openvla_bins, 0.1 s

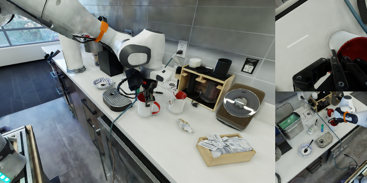R 49 63 672, -2 81 59, -18 -58 79, 6. Camera 511, 1 -84 -54

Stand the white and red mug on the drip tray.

128 121 123 128 128 128 0
